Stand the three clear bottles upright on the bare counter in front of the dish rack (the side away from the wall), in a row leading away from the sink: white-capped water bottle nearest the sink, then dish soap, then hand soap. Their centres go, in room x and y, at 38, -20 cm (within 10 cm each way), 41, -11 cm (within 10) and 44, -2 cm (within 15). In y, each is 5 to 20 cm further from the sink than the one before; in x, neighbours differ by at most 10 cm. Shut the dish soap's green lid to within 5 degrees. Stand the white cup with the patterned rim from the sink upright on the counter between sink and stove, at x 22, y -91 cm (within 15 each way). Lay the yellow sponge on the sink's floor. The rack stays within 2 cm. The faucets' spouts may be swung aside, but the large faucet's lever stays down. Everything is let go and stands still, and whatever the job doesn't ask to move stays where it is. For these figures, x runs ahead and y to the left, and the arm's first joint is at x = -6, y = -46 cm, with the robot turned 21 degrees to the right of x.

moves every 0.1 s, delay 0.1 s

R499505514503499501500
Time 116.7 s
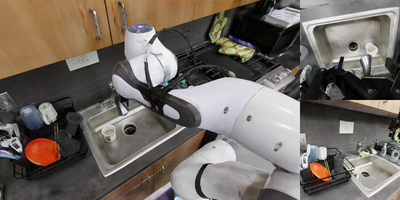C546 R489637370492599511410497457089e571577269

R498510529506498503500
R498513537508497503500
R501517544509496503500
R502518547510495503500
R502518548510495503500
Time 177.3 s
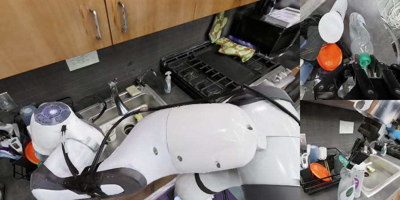C546 R415654307461592501501501400030e554569284

R473506510499496503490
R477507510500496503490
R481507509500496503490
R484506508500496503490
R486505507500497503490
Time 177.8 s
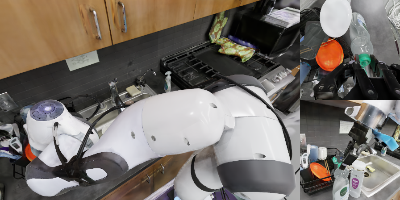C546 R409659310462592498503500400030e546567290

R487504507501497503490
R487503507501497504490
R488503507501497504490
R489503507501497504490
R490502506501498503490
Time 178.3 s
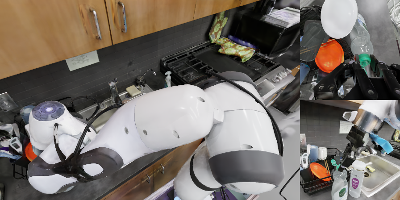C546 R408662311462592498505499400030e543567292

R492502505501498503490
R492502505501498503490
R492502505500498502490
R493502505500498502490
R493502505500498502490
R494502504
R495502502
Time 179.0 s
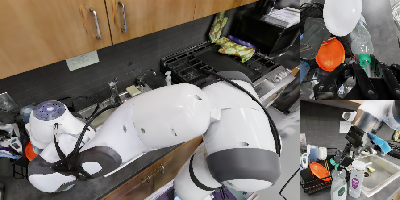C546 R406662312460592498506500400030e542567293

R498502501
hold
R501502500
R502502499
R502502499
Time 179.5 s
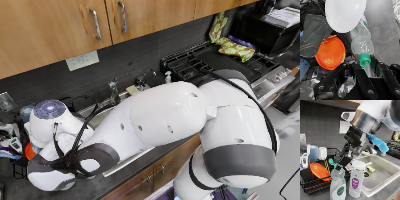C546 R405662313459591497507500400030e541567294

R502502499
R502502499
R502502499
R502502499
R502502499
R502501499500500500532
R502500499500500500532
R503500499500500500532
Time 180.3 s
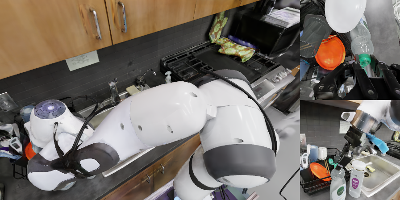C546 R405662313459591497507500400033e541567294

R501496499501500500524
R498470499501500501515
R497447499501501502505
R497443500499508501500
R499447500497515500500
